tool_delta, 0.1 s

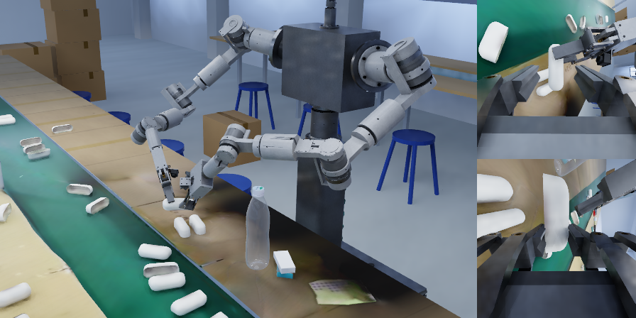R -228 794 1752, 30 58 -76, -4 -79 -61, 30. L -182 756 1710, -43 65 62, 1 -69 72, 55. Camera 926, 0 34 94, 100 0 0

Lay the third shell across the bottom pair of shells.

R500502500500500500495 L498497512500501498501
